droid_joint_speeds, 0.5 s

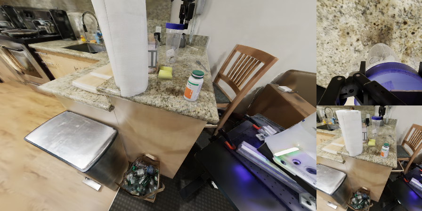R joints 2 26 8 -71 -3 98 -63, 692 89 193, 0 0 -100, -95 33 0, 81. Camera 99 574 239, 64 -38 -67, -47 -88 6

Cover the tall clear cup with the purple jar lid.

[0.00, -0.01, 0.00, -0.07, 0.00, 0.07, 0.00, 0.20]
